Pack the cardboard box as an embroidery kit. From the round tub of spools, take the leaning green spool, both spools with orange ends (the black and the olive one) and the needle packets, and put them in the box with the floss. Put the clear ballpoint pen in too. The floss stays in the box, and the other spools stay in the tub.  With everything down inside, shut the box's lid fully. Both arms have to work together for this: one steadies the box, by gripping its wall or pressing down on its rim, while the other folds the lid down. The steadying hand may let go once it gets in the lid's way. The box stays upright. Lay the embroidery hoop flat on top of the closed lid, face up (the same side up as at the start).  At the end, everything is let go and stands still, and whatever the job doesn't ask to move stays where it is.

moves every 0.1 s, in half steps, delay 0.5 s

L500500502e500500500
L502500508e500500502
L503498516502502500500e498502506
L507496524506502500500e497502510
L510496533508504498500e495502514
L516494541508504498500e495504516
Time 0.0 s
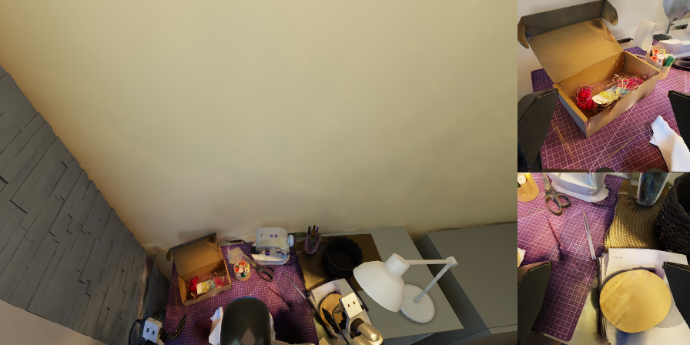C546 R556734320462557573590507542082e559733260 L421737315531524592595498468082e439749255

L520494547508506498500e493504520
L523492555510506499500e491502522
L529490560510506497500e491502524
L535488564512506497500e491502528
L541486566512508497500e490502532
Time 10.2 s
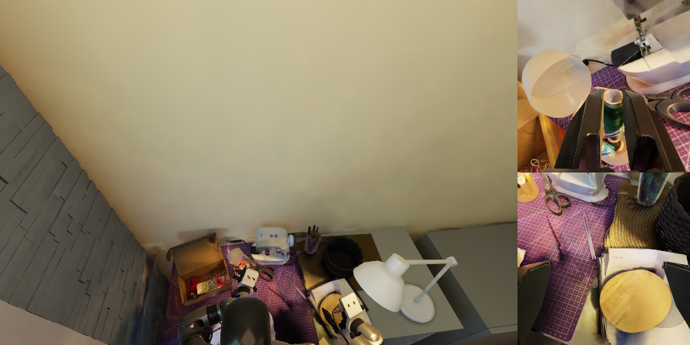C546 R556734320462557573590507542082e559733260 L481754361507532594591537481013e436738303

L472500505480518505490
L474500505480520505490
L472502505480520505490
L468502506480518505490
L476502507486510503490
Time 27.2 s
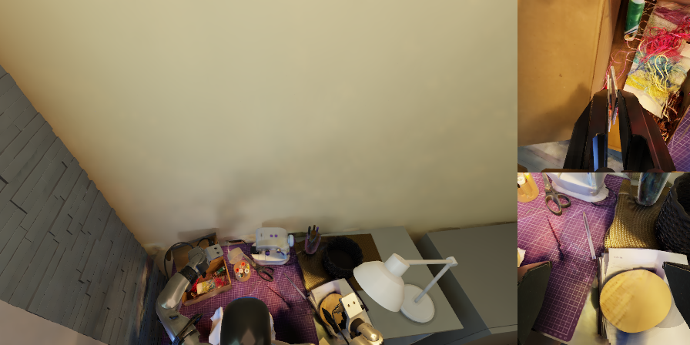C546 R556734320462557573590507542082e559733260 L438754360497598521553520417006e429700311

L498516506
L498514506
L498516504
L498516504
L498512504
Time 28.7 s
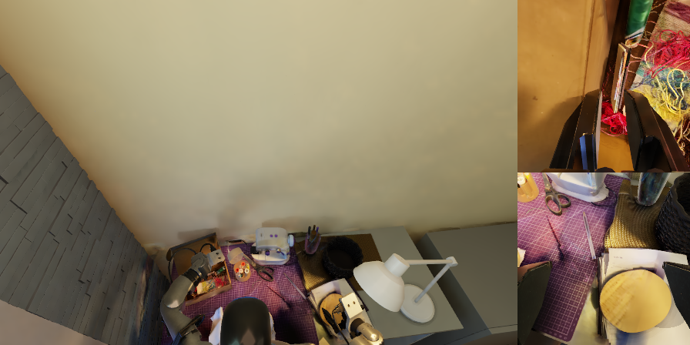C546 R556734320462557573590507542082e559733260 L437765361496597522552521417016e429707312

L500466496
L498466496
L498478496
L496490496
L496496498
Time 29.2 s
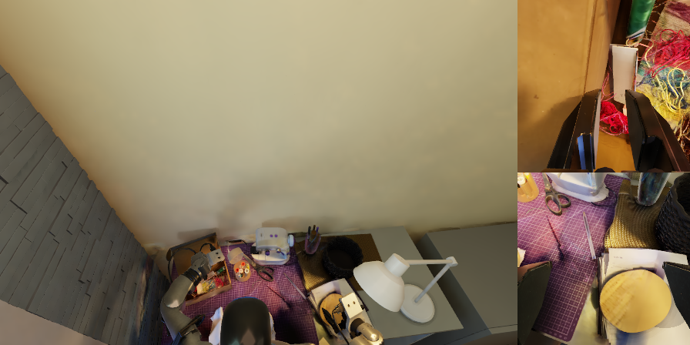C546 R556734320462557573590507542082e559733260 L437764362496598522553521418019e429706312

L498496500
L498496500
L498496500
hold
hold
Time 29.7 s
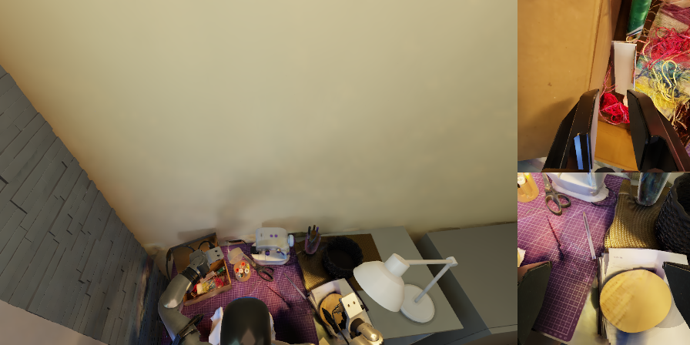C546 R556734320462557573590507542082e559733260 L437759361496598522553520418020e429703312

hold
L506494494500506504500
L517492487500512506500
L523490481498518508500
L525490481497518510500
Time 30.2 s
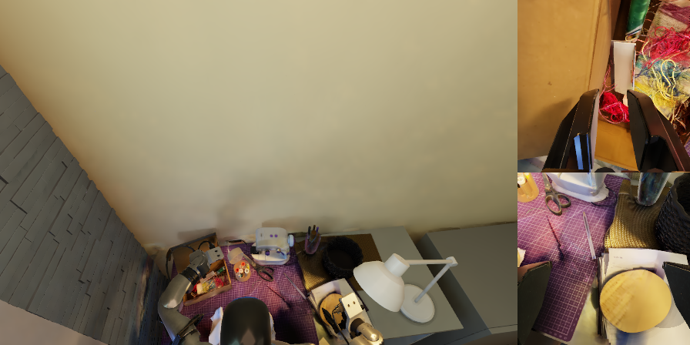C546 R556734320462557573590507542082e559733260 L437759361496598522553520418020e429703311

L519492485498514508500
L521494485498514508500
L525494485498518508500
L527494485497520510500
L529496485497520510500
L531498488497522512500
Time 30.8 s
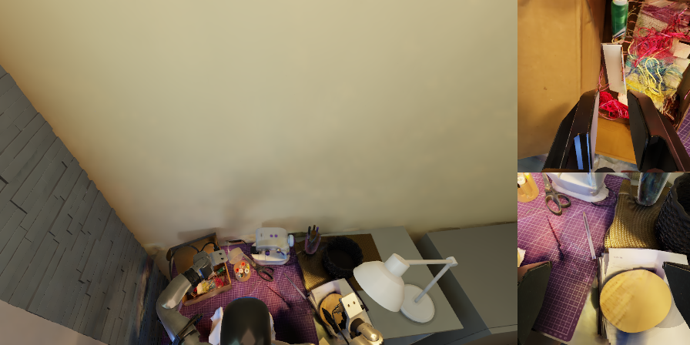C546 R556734320462557573590507542082e559733260 L441757358494597521544522413020e428701311

L531498490497522512500
L532498492497524512500
L524498493497518510500
L524502495497518510500
L526504499496520510500
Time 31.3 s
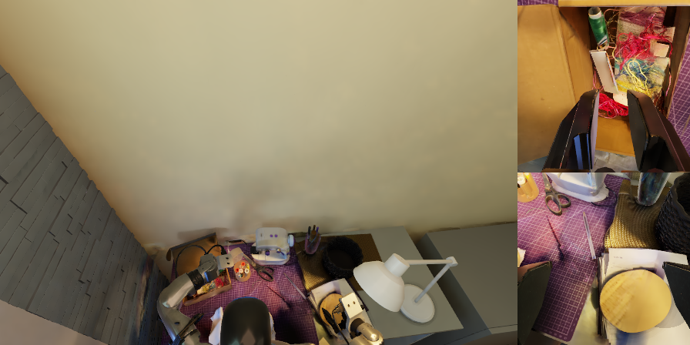C546 R556734320462557573590507542082e559733260 L446755355490597521531523408020e430699312

L532504502495524512500
L524504503498518508500
L520506505500516508500
L524508509499518510500
L529508512497522512500
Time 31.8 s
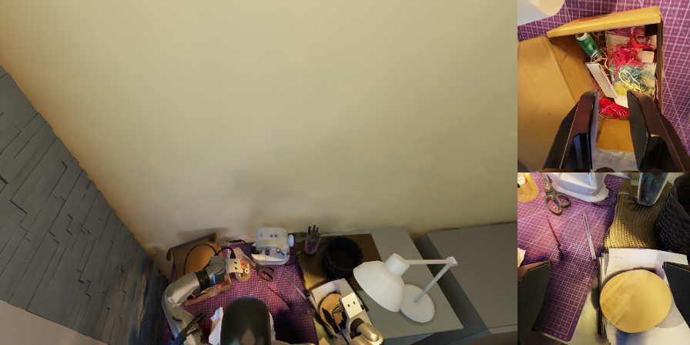C546 R556734320462557573590507542082e559733260 L452754353486597521514523404020e434697314

L521506511497516510500
L517506513500514508500
L517508515500514506500
L519508517500516508500
L517508515500514508500
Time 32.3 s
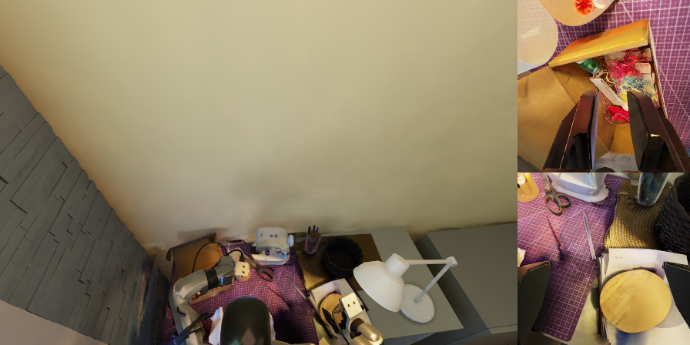C546 R556734320462557573590507542082e559733260 L459756354482596521497521402020e439697317

L515508515500512506500
L511506513500510504500
L511506513500510504500
L509508510498508504500
L509508510500508504500
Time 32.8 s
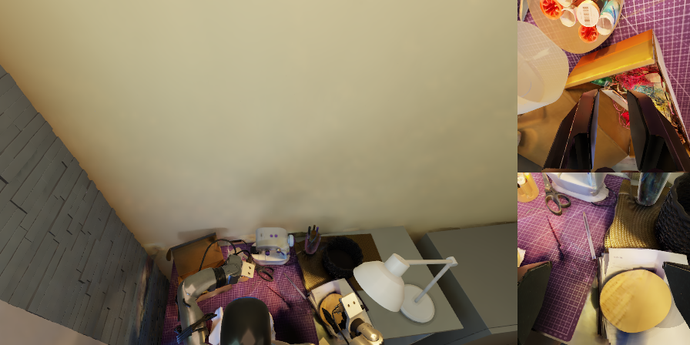C546 R556734320462557573590507542082e559733260 L463757356479595522484519403020e444697319

L506508508500506504500
L506510506498506504500
L506510506498506504500
L506510506498506504500
L506508506
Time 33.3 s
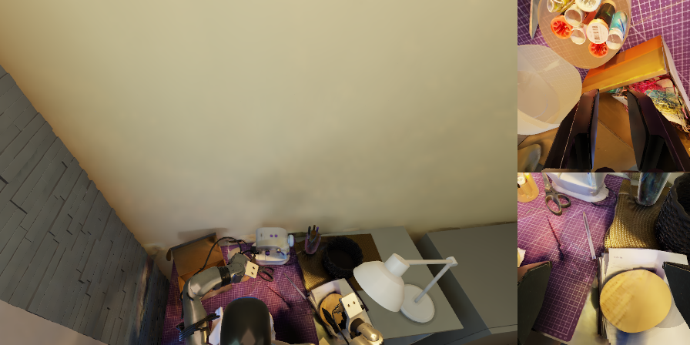C546 R556734320462557573590507542082e559733260 L466758359478595523476518405020e448698320

L506508508500504504500
L506508508500504504500
L504508506500506504500
L504508506498506502500
L504508506498506502500
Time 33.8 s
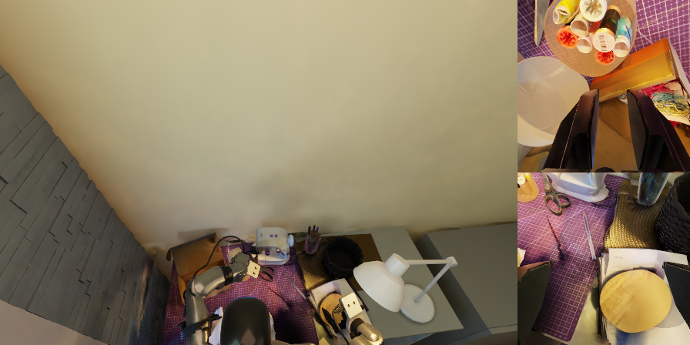C546 R556734320462557573590507542082e559733260 L468760360477594523472516406020e450699321

L506510506498504504500
L504508504
L500506504
L498504502
hold
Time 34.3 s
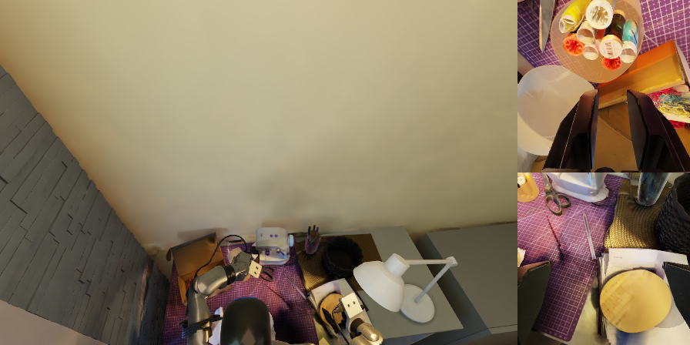C546 R556734320462557573590507542082e559733260 L469760361476594524468516407020e452700321

L498504500
L498504500
hold
hold
hold
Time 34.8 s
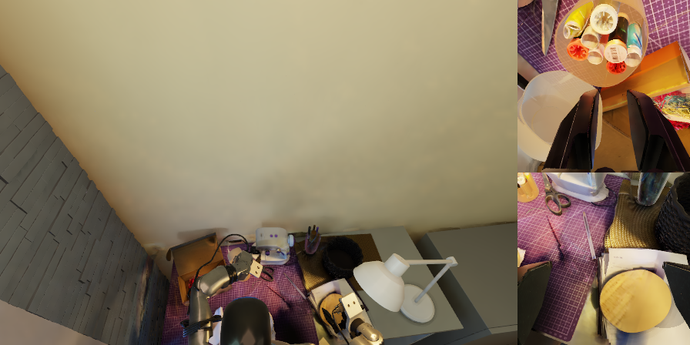C546 R556734320462557573590507542082e559733260 L470761362475594524466515407020e454701321

hold
L500504500
L500506500
L500508502
L500508504
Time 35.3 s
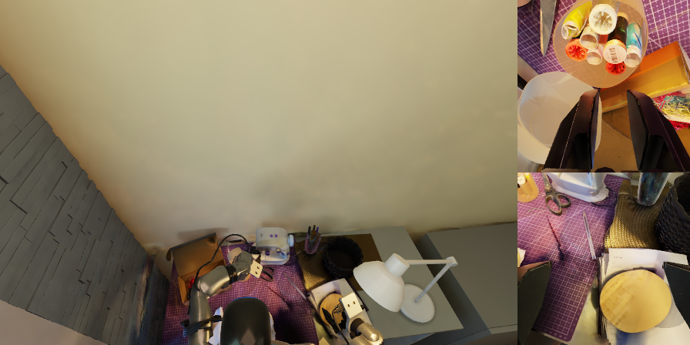C546 R556734320462557573590507542082e559733260 L470762362475594524466514407020e454701321

L498510504
L498510504
L498508502502500500500
L500508502
L498508502
L498506502
hold
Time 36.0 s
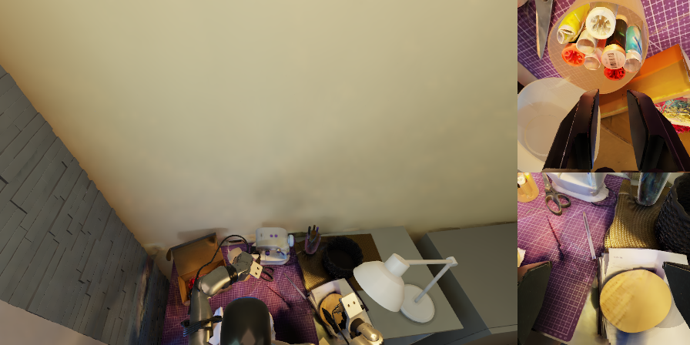C546 R556734320462557573590507542082e559733260 L470764362475594523466514407020e454702322

hold
hold
hold
L502504500
L502508500
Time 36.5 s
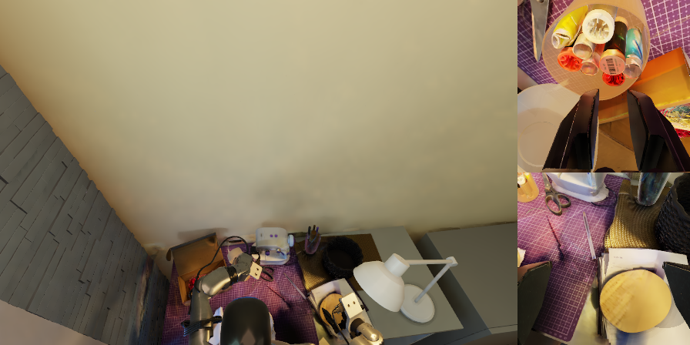C546 R556734320462557573590507542082e559733260 L469766363475594524466514407020e454704322

L500508502
L500506502
L500506502
L500508500
L500508500
L500506500
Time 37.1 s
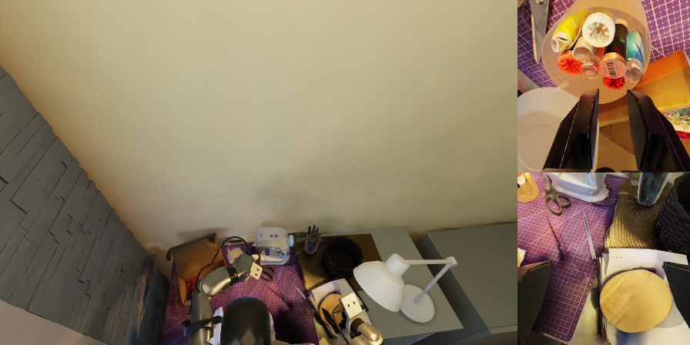C546 R556734320462557573590507542082e559733260 L469766363475594524466515407020e455704322

L500508500
L498510500
L498512498
L498512498
L500510496
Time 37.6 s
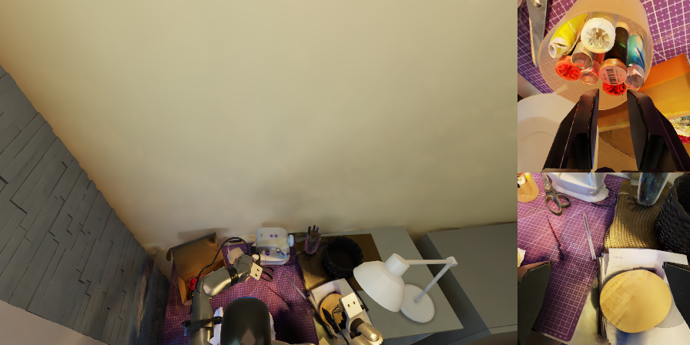C546 R556734320462557573590507542082e559733260 L470768363475594524466515407020e455706322

hold
hold
hold
hold
L500500500500498500479
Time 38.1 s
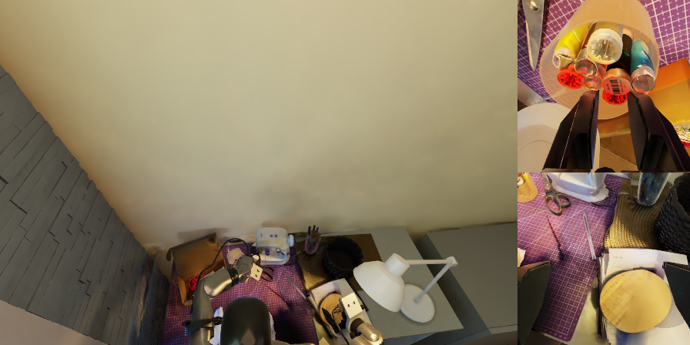C546 R556734320462557573590507542082e559733260 L469770363475594524466515407020e455707322

L498500500502498500479
L498500498500498500484
L500500498500500500484
L500500500500500500484
L498488498
L498476498
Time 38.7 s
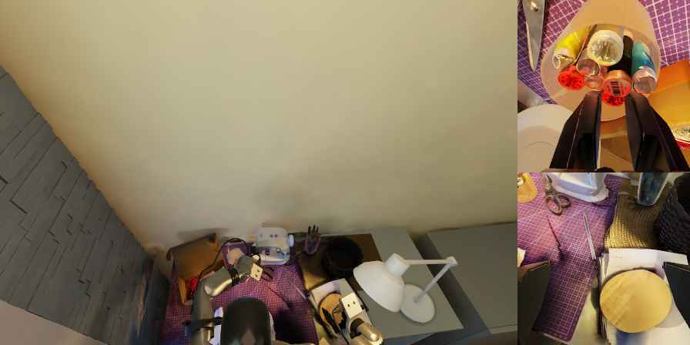C546 R556734320462557573590507542082e559733260 L470770363475594524466515407016e455707322

L500472498
L502470500
L502468500
L504470500
L504470498
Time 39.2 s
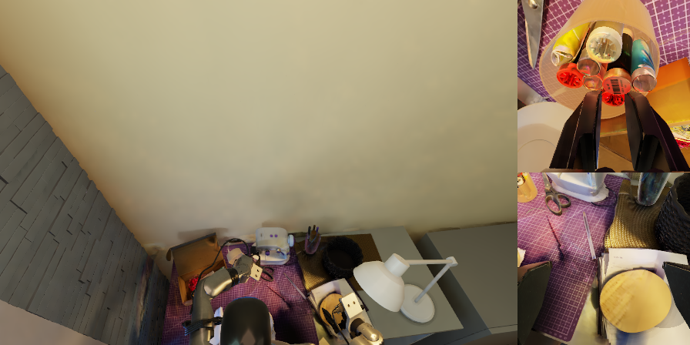C546 R556734320462557573590507542082e559733260 L469770363474593524467515407016e455707322

L504468498
L502464498
L504464498
L504476498
L502476496500498496490
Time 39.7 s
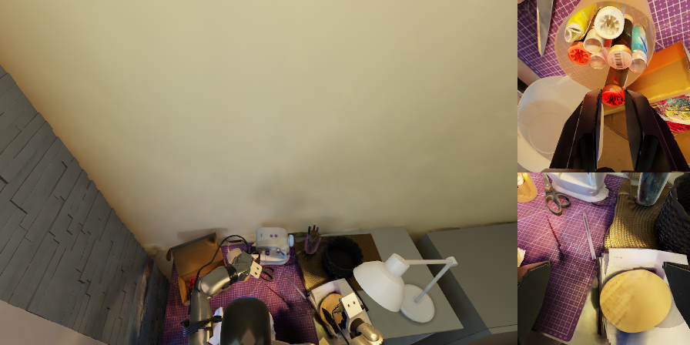C546 R556734320462557573590507542082e559733260 L469763363474593524466515407016e454702321

L500470496500496494490
L500464496502496492490
L496474492503492484490
L489480487503488476490
L485488485506484470490
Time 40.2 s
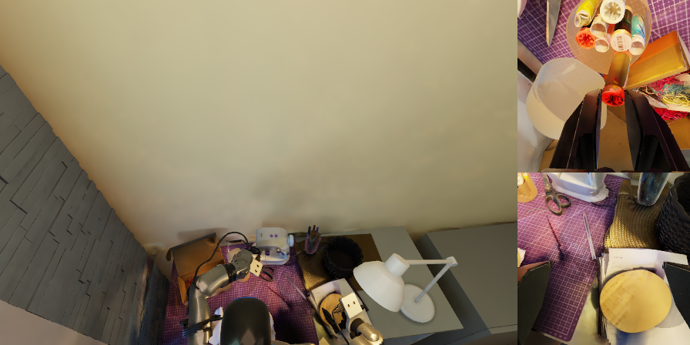C546 R556734320462557573590507542082e559733260 L469757362474593524466515407016e453697321

L487492483506484464490
L497496488503490474490
L497494488505490474490
L495494486506488470490
L493494488505488474490
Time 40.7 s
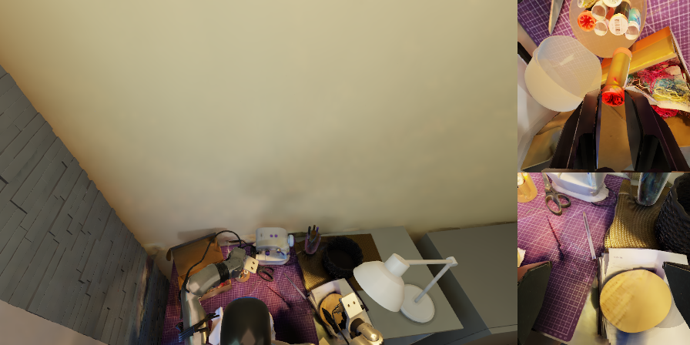C546 R556734320462557573590507542082e559733260 L466751361482595524475520405016e447694319

L497494490505490472490
L493494490506488468490
L492494494505490474490
L498492496505492472490
L494494496508488466490
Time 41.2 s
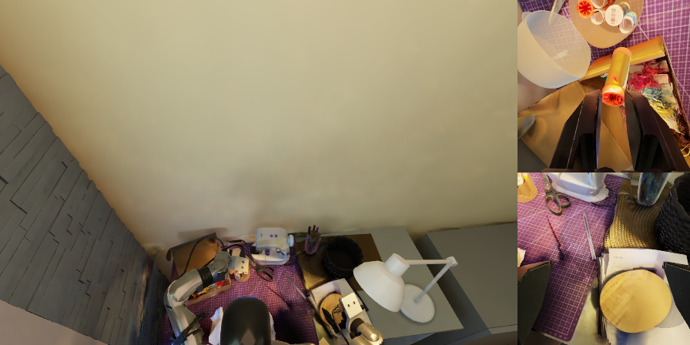C546 R556734320462557573590507542082e559733260 L461750358499596526493526404016e435695314

L492494498505490474490
L500492502507492472490
L494494504508490468490
L492496504507490472490
L492494510507490472490
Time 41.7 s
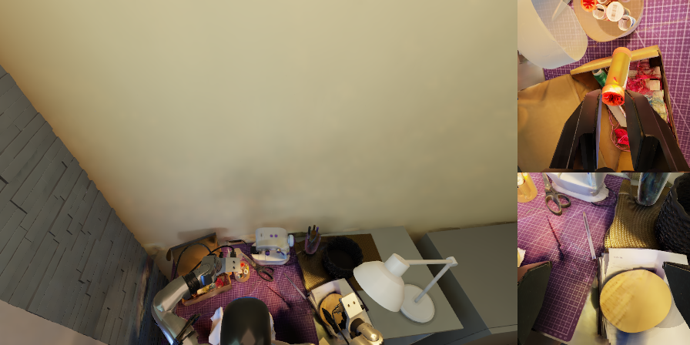C546 R556734320462557573590507542082e559733260 L457750356514594530509529405016e426697308

L489494511508488470490
L486494509507488472490
L489494513509488472490
L487496515510488470490
L485496515507486472490
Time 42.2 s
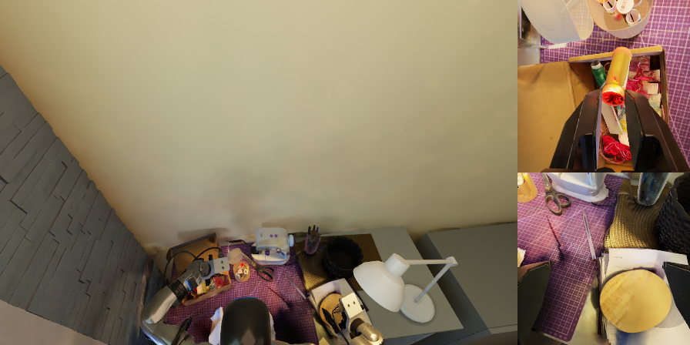C546 R556734320462557573590507542082e559733260 L452751355528589535524529407016e419700301

L485498515507488472490
L485502515507488474490
L483506515509488474490
L487508515509490478490
L491512514507492482490
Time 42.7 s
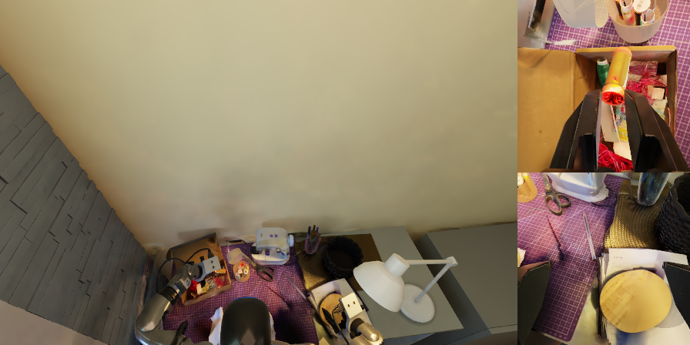C546 R556734320462557573590507542082e559733260 L447753356540582541539525411016e416703296

L493516514507494486490
L499510510504496490490
L501512510504498492490
L504518508504498494490
L502526506
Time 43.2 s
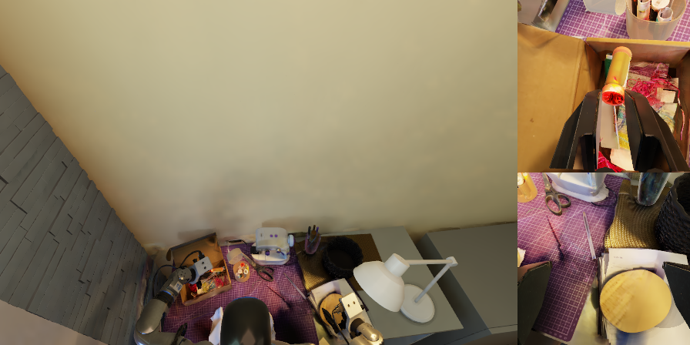C546 R556734320462557573590507542082e559733260 L443757358549574547550521416016e415706295

L500526506
L500526506
L500528506
L500518504
L500522500
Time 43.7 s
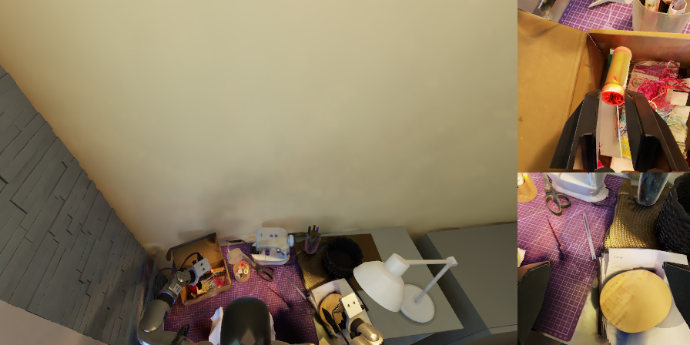C546 R556734320462557573590507542082e559733260 L443762359551571549552520417016e416710296

L500522502
L502516502
L500504502
hold
L500500500500500498514
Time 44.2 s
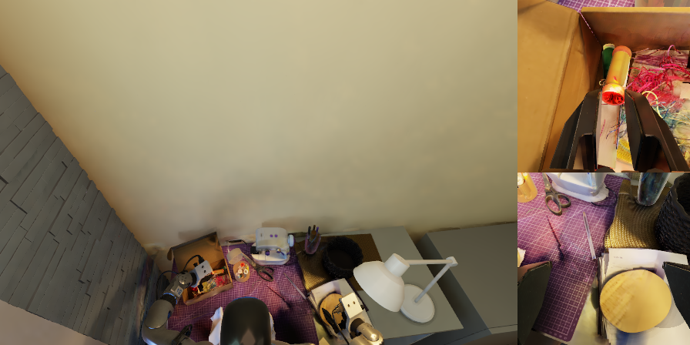C546 R556734320462557573590507542082e559733260 L442768360551570550553520417016e417714297

L502500500500500498510
L500498500500498498507
L502498500
hold
hold
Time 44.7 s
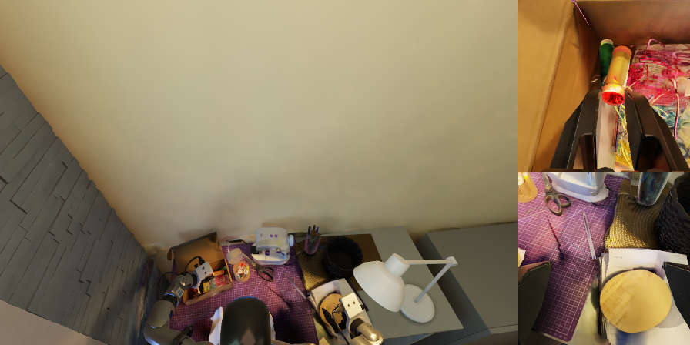C546 R556734320462557573590507542082e559733260 L442771360551570550553520417017e418715298

L496488498
L494476496
L494468494
L498464496
L500476496
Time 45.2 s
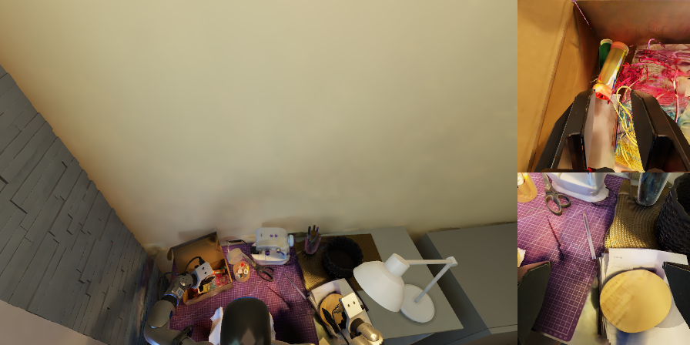C546 R556734320462557573590507542082e559733260 L442771360551570550553520418026e418715298

L498476496
L498472496
L496464496
L498464494
L498474496
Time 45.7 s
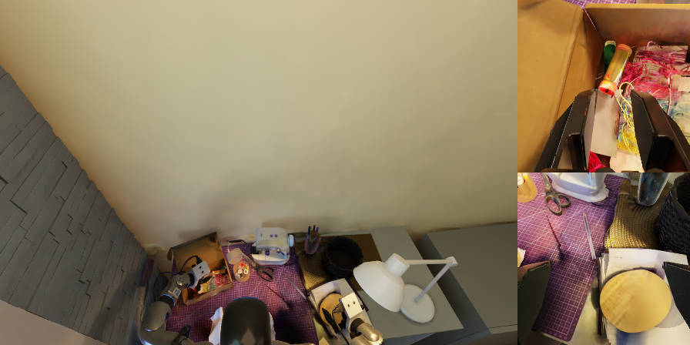C546 R556734320462557573590507542082e559733260 L441766359551570551554520418026e416712296

L502486498
L504494500
L502494502
L502494504
L500494504
